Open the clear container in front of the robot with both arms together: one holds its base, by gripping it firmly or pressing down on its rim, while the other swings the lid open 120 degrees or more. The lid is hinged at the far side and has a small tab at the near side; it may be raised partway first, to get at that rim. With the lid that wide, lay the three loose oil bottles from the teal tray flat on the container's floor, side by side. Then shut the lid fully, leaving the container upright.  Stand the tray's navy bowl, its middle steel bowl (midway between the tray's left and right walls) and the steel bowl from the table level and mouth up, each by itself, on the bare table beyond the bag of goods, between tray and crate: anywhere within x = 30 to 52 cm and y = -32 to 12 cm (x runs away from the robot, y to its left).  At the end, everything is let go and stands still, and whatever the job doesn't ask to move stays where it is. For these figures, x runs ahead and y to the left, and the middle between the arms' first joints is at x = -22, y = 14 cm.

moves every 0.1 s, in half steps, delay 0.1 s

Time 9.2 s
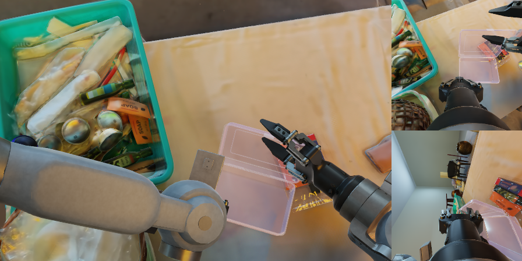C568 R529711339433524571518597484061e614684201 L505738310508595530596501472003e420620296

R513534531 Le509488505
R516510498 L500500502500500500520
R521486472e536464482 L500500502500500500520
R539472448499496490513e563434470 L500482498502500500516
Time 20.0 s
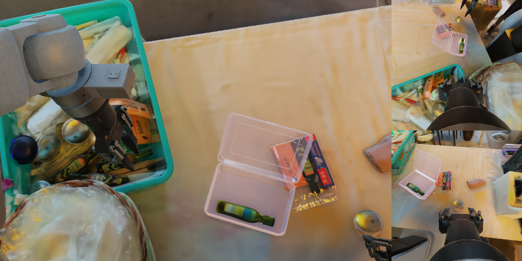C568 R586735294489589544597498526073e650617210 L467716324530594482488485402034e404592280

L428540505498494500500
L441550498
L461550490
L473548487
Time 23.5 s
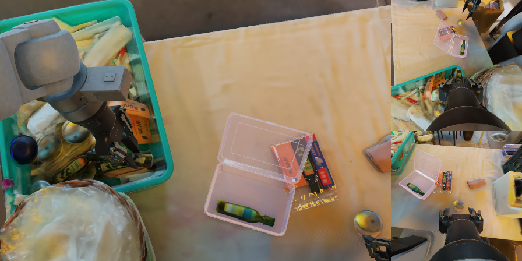C568 R586735294489589544597498526073e650617210 L480714321533593485486489402026e403594280

L621498466505510489490
L623500466505510491490e534522535
L621498466505512491490
L623500466507512489490
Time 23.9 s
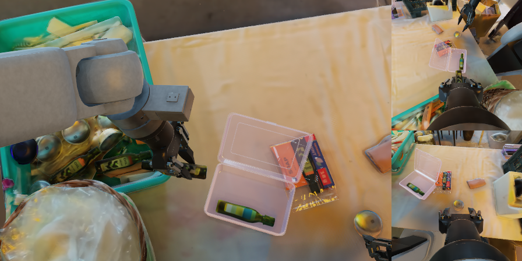C568 R586735294489589544597498526073e650617210 L505714315538591486478495403026e411597287

L616504471507510491490
L602518474503508494490
L589530481504506496490
L564548494
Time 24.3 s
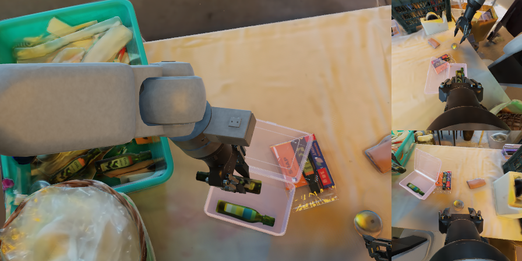C568 R586735294489589544597498526073e650617210 L526718310541590488472500404026e422602295

L550556501
L533556507
L523548508
L511526509
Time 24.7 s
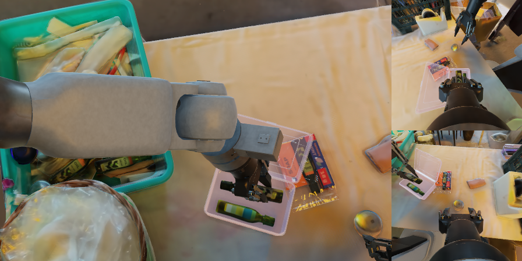C568 R586735294489589544597498526073e650617210 L534729309542590488472500404026e429609300

L503508506
L501500506
L500500504
L500500504
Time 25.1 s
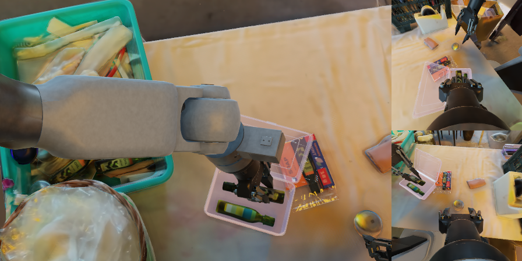C568 R586735294489589544597498526073e650617210 L535730310542590488472500404026e431611301

L500500504
L500500504
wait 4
L500518500502500502490
L500536500503500508490
L500550496501500510490
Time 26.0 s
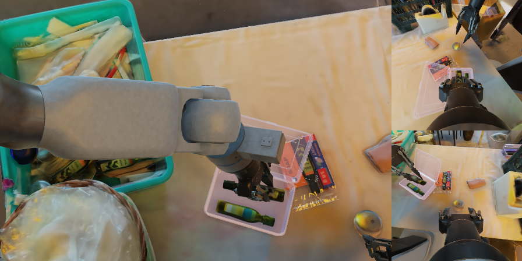C568 R586735294489589544597498526073e650617210 L535732310541591489472501404026e432612301

L502550502503500508490
L494540497
L495526488
L494512484
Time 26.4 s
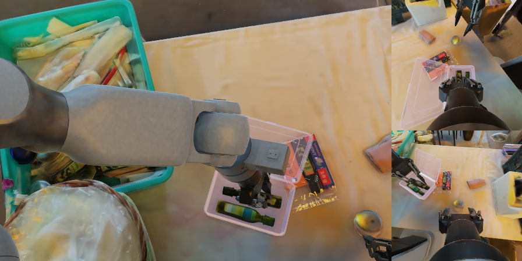C568 R586735294489589544597498526073e650617210 L535741310537593491472501404026e436617302

L492506479
L495502488498500500514
L498504496498500500507
L500486502
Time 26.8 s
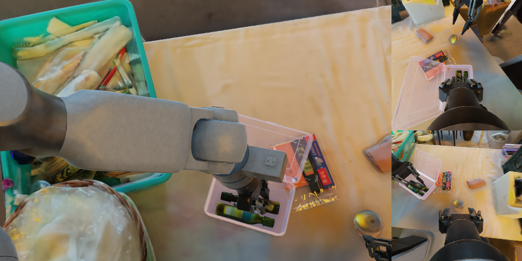C568 R586735294489589544597498526073e650617210 L534742308537592490472501404033e435617302

L498470500
L494446505
L488432505
L475422512502498502500
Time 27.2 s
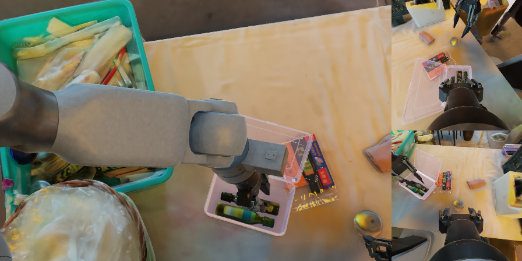C568 R586735294489589544597498526073e650617210 L533733309537593490472501404033e432611301

L462420518502496502500
L440430526502488504500
L423444532505482506500e450430463
L405466533507476507500e450434459
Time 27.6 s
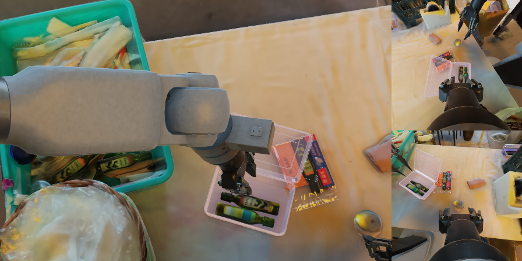C568 R586735294489589544597498526073e650617210 L522719314535594495480502402033e423600295

L393482539509472509500
L383492538509470511500
L387492537509470511500e453460454
L387494537509470509500e464456457
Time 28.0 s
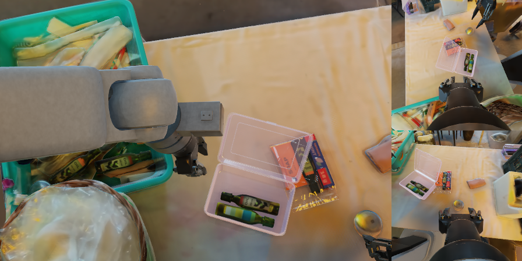C568 R586735294489589544597498526073e650617210 L499717324527596509502509400033e412592286

L385492539509470511500
L392502531507472509500
L406510521507476507500
L420526506505482506500e490482483
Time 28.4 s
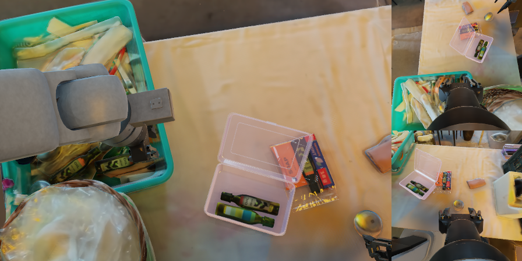C568 R586735294489589544597498526073e650617210 L476717331518596520521516404033e405587279

L435536496502486504500e505478493
L454538486502494504500
L472538481
L488524483e509498505
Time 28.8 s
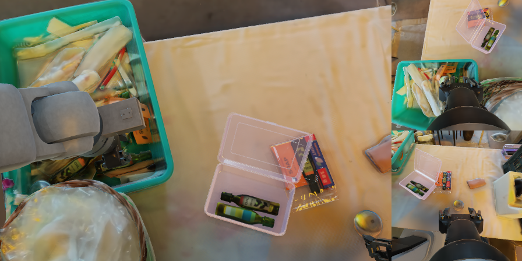C568 R586735294489589544597498526073e650617210 L466725330515596523526519405033e404586278

L497508490e513490507
hold
hold
hold
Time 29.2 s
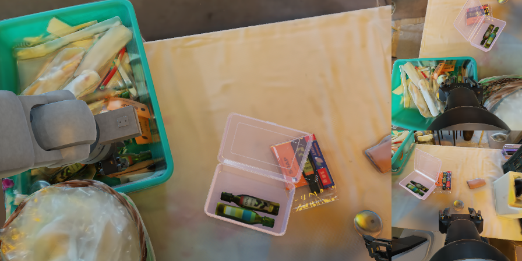C568 R586735294489589544597498526073e650617210 L466726329515596523526519405033e405587279

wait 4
L500522502496500500500
L502542504
L503550510
L505546512e534518535
L505536512e535506531
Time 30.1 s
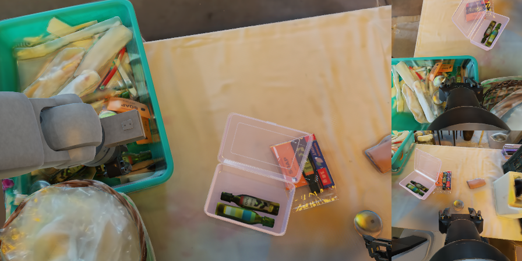C568 R586735294489589544597498526073e650617210 L467735330515597521526517405033e408590283

L499528508
L496516504
L498508502
L500502502498500500467
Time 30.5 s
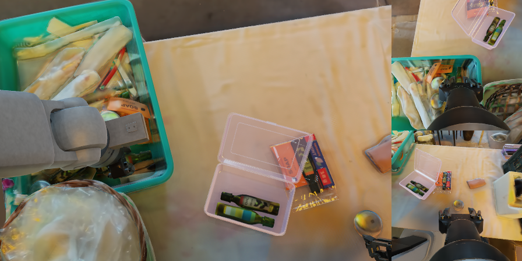C568 R586735294489589544597498526073e650617210 L467738331515597521526517405033e412591286

L500502502498500500467e511494505
L498502502500500500473e509494505
L498500502502500500473
L500500500500500500473
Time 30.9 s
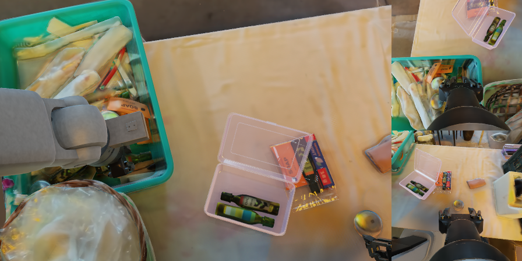C568 R586735294489589544597498526073e650617210 L467738331515597521526517405028e413590287

L504484500
L508466499
L516436502
L524418500
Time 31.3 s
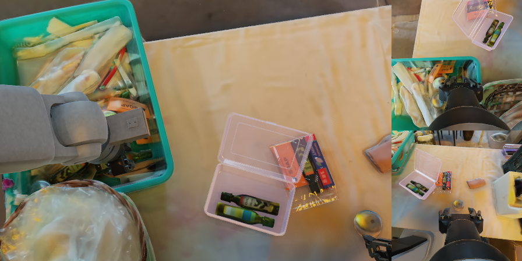C568 R586735294489589544597498526073e650617210 L468733331514597520526516405028e413587285

L542412496500506500490e528428479
L555416489500510502490e545424486
L580438480500520504490
L598458470498528504490
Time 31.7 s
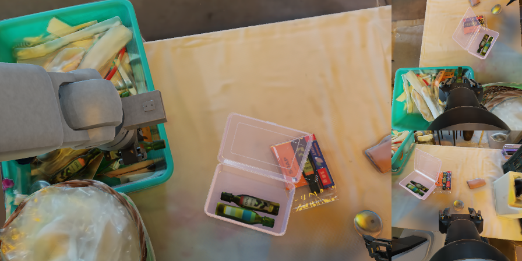C568 R586735294489589544597498526073e650617210 L480716330514597519519516403028e421574283

L615482461496534504490
L623496462497536506490e602488536
L627506460497538508490e606500540
L625506464499536506490
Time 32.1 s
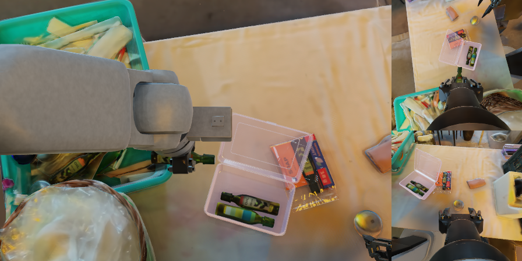C568 R586735294489589544597498526073e650617210 L505714321514598513492514401028e439572289

L612516471498530504490
L600528478498526504490
L577546488498516504490e548566540
L562556496500508502490e513596547
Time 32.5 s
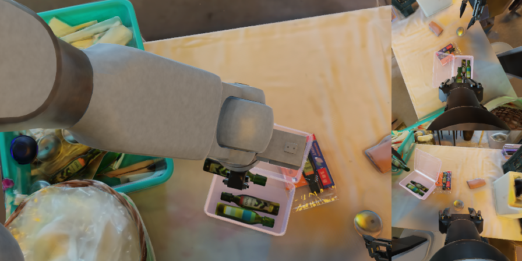C568 R586735294489589544597498526073e650617210 L525719316512599509473512405028e454579296

L544558498
L534552501
L518530504
L508510501
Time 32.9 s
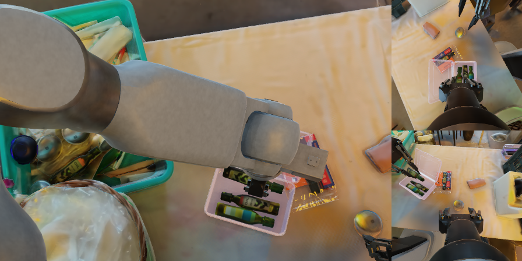C568 R586735294489589544597498526073e650617210 L531729315513599508472512405028e455593302

L502500504
hold
hold
R499518506 L502518498
R495538513 L504536496
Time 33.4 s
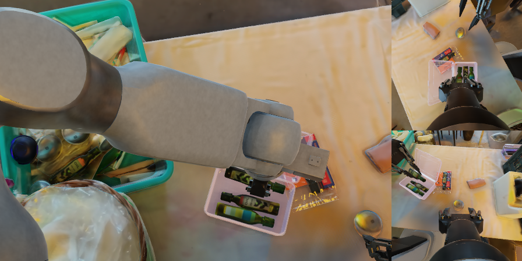C568 R585736294489589545597499526073e650617214 L532730316513599509472512405028e455597303

R498546516 L503546494
R500544518 L502548498
R501534514 L502538500
R503524510 L500528500
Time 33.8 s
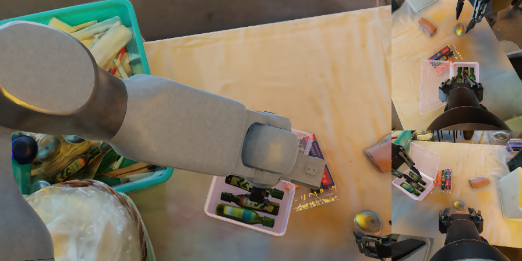C568 R584743297489589545597499526073e651617227 L532738315513599509472512405028e455603304

R503514506 L500512500
R502508500 L500504500
R502504498498500500460 L500500500500500500514
R502502498498500500460 L500500500500500500507
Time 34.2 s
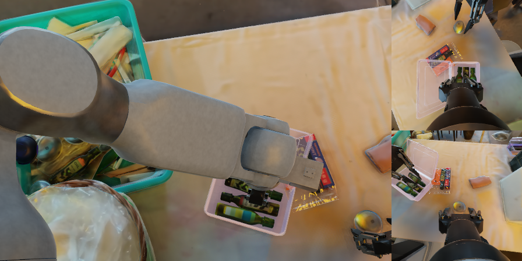C568 R584746298489589544596499526064e651616234 L532741315513599509472512405028e455606305

R502500500500500500460
R498496500500502502460e499500508
R500496498500500500460
R499500492498500500460
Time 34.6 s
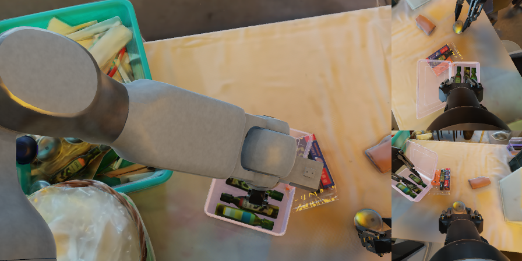C568 R585745299489589545597499526055e651616232 L532741315513599509472512405034e455606305

R497484494e502506460 L500484498
R496466500500500504490 L500468496
R481434514504502516490 L498438496497500490540
R479416516500504524490 L493420495494500482540
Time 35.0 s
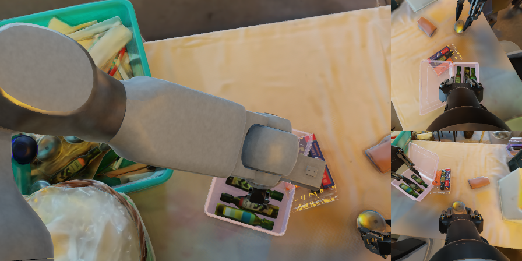C568 R584739298486589543596503526055e650618219 L533734314515599508472512405045e450602303

R471402529502506538490 L488406499491498469529e405434469
R461396534501508548490e480502420 L489398495488498459510e381444455
R460404538499510554490e488494457 L475404507485496451500
R457418536498510559490 L481410508484496441500
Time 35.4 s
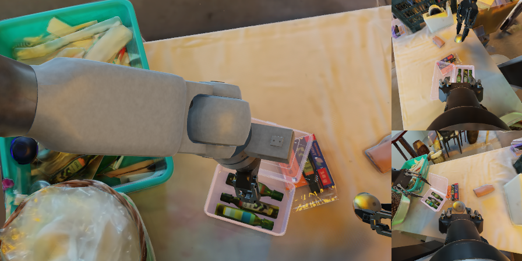C568 R574718303457579543590537522055e648620201 L531714315544590500477511403073e428595295

R457430534496510563490 L475422516482494437500
R453434537498510564490 L475432516480494436500
R452440539496510565490e515492547 L472438527480492438500
R449442537496510565490e519486569 L475438529482492435500
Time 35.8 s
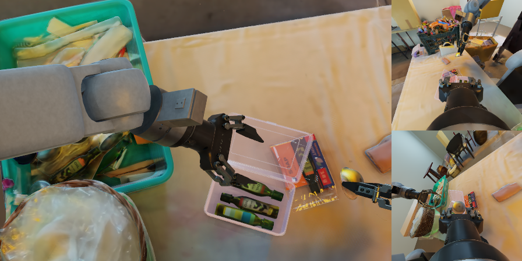C568 R561702311427551546563576515054e648620205 L526697318580559491484506401073e404605284

R449446533496510565490 L475436531482494435500
R449448529494508565490 L471442531480492438500
R447446531494508565490 L473438535482492437500e484594481
R447446531496508565490 L471440531482492437500e497596486
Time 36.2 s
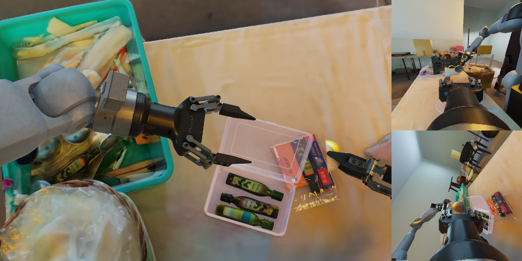C568 R549687318415511551518598510054e650618228 L522682322598513488489498401073e397621278

R442448526496506559490 L479436530485492449500
R440454522493504553490 L488434523488496459500
R437452516496502543490 L501426514495498472500
R435450512497502530490 L507440507497498486500
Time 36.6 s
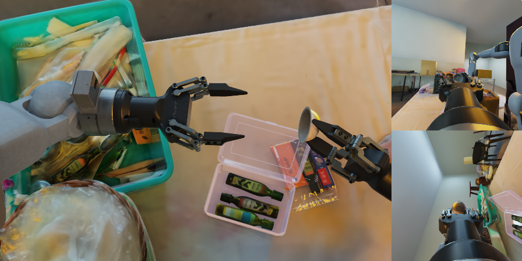C568 R539676324419481555482598508054e646616257 L519669326598483492491492401073e396632277

R442452508498500518490 L504458504499500492500
R448456501499498508490 L502484500
R472476501e502506498
R488486499e503506494 Le500490504
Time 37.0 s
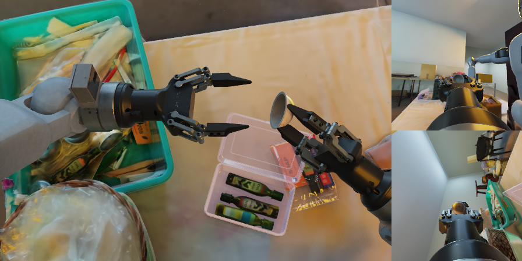C568 R527666326421472555471596507054e642618267 L520663327597478492490492401073e396632277

Le500490504
hold
hold
hold
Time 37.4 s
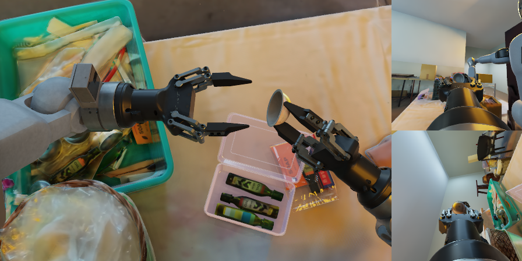C568 R528666326422472555471596507054e642619266 L520663327597478492490492401073e397631278

hold
L516504498
L532506497
L544510494
L545512492
L537512490
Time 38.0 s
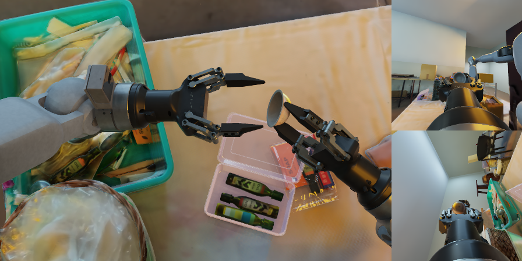C568 R527666326422472555471596507054e642619266 L528665327597478493491492401073e400632280

L527510491
L516508494498500500475
L506504495498500500475
L502502498498500500482
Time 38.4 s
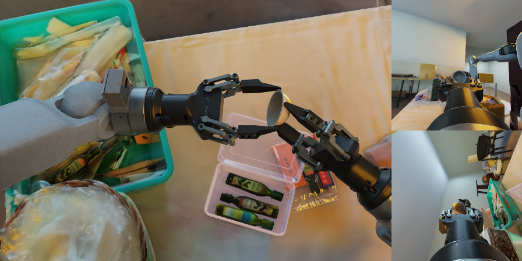C568 R528666326422472556471596507054e642619266 L531666326597478492490492401057e402633282

L500502498500500500492
L500502498500500500492
L500502498498500500492
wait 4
R500500500500500500521
R500500500500500500521
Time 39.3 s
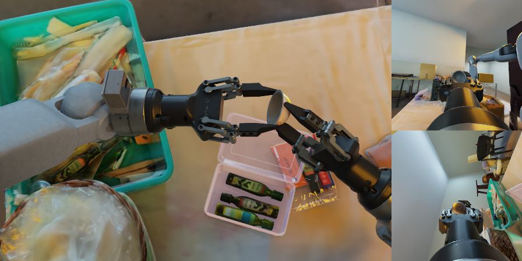C568 R528666326422472555471596507054e642619266 L531666326597478493491492401057e402633282

R500500500500500500518
R500500500500500500507
L500496502
hold
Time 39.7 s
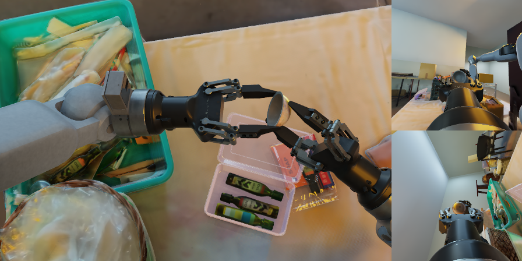C568 R527666326421472555471596507073e643619265 L531666326597478493490491401057e402633282

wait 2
R520508498 L491502515500498504490
R540516498502500498500 L483508528499496508490
R555540511510498483500 L478526558496488524490
R556554521519492470500 L481542576494482537490
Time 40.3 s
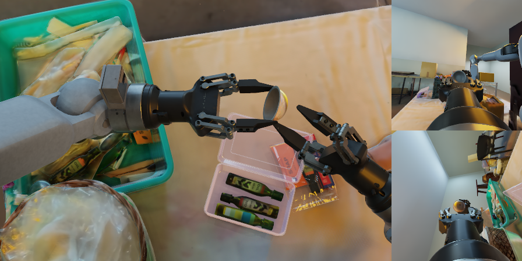C568 R533670325419474552475596509073e643618264 L529669331599487497495488401056e401629282

R552572537528488455500 L489548590493478547490
R547582548533486447500 L495558593489476553490
R543582552535484444500 L499560591489476555490
R541582552537484442500 L500564586489478555490
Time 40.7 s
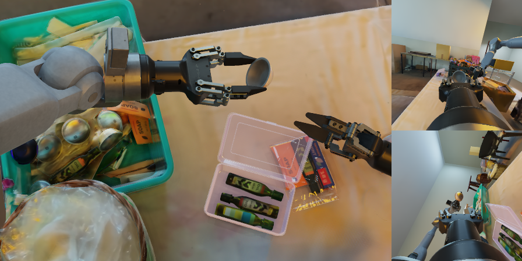C568 R541686331408494538506595530073e643615265 L527681352596525514519483403056e404617285

R541582552537484442500 L496576579491480553490
R541580552537484444500 L490584579491478549490
R532580543531486451500e486494525 L485596576491478547490
R521578534528488457500e486500525 L485600574492480545490
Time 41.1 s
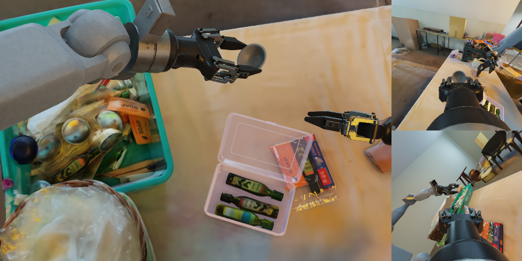C568 R547704339407524528536576555073e640613271 L526699367577559525539487409056e416609293

R499572508518492474500 L483600574492480545490
R479568488507496487500 L481602574490478545490
R471554467501500494500 L484600566492482539490e588546536
R470528461 L486596558495484533490e581560528
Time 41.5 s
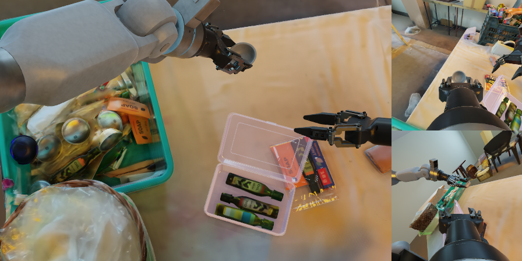C568 R545717339410533527543565563073e637614275 L524720381551581529554496416056e433612301

R473498454 L486588540496488520490
R482480456 L494576521499494510490
R484464459 L487564513498496504490
R484460455 L494552505
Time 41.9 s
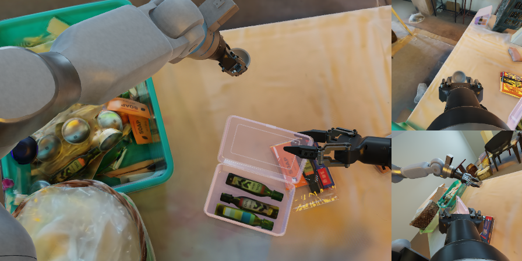C568 R541715331410534527543565562073e639613272 L523734386541586530558500419056e443621304

R481462448 L496534504
R478466440 L498526500
R475478430 L498514502500500502518
R475488426 L500506500500500502518
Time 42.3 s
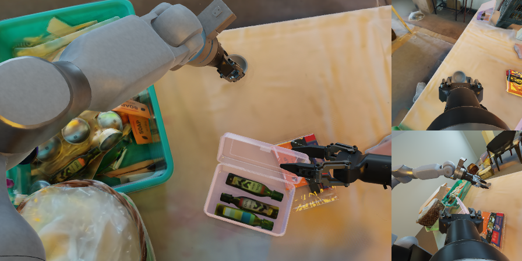C568 R536709318410534527544565562074e644611261 L523741386541586530559500419059e445625304

R475504426 L496482498500500500513
R475516430e510518477 L492462497
R479534432e500520502 L478432498500500500492
R482546437 L469418493500500500492
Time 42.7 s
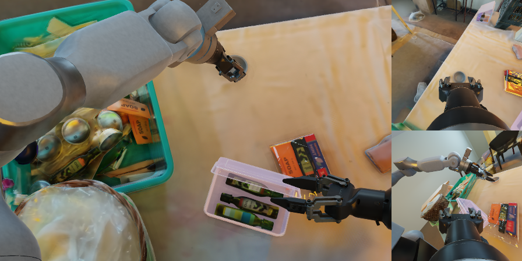C568 R532712304410533528543565563074e646613257 L520734386540587529559500419070e441620303

R485556445 L450410487500506502494
R487562453 L438412478498512504500
R495556472 L421432470499526512500
R500548484 L412452462498538518500
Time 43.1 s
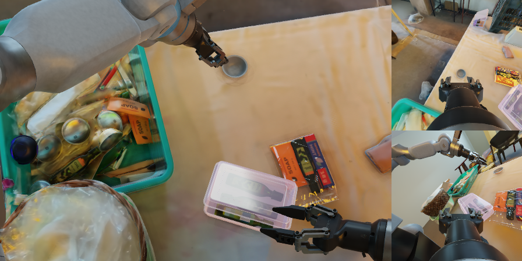C568 R528722294409533527542566563074e643618265 L508716382540588525550502413065e432606300

R504532496 L403476455496548522500
R504524500 L395486456497556526500
R504512504 L391494454497560528500
R504506504 L393494456499560528500
